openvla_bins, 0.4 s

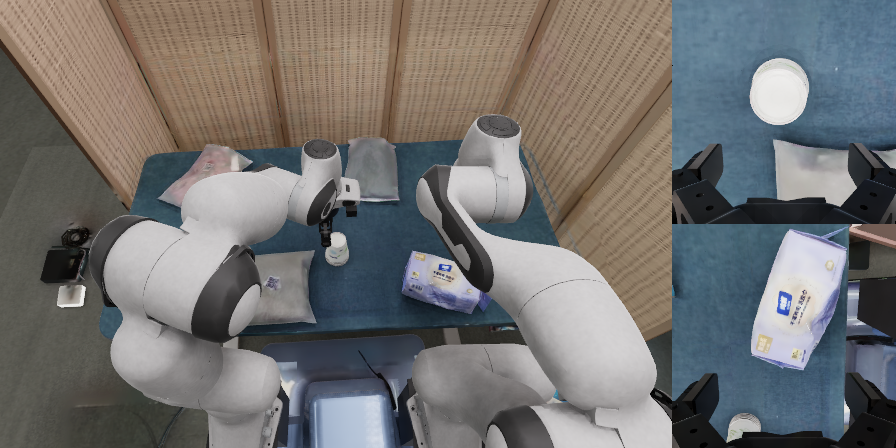R 265 8 948, 0 52 85, 0 85 -52, 85. L -28 17 1119, 1 53 85, 5 85 -53, 85. Camera 1121, -1 -54 -84

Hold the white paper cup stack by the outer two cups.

128 128 128 128 128 128 255 137 127 135 128 128 128 255
